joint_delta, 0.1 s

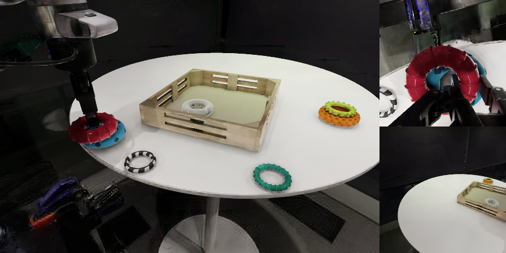R joints 12 -19 19 -168 9 150 37, 293 155 49, -1 1 -100, 25 97 1, 29. Camera 166 -313 288, 56 64 -52, 74 -67 -2

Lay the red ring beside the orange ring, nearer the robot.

R493491507508493480509471
